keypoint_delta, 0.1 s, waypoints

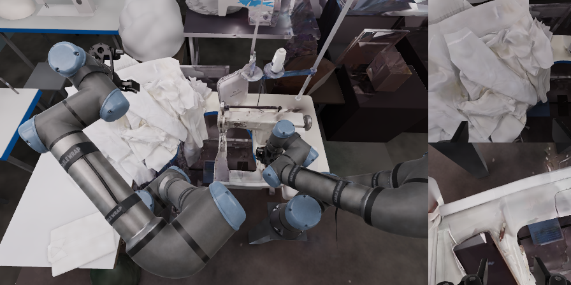R 272 1000 436, 0 100 0, -95 0 30, 53. L -329 606 546, 1 87 48, 100 1 -3, 87. Camera 1166, 0 88 48, 100 0 0

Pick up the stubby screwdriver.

R496530498497499501505500498
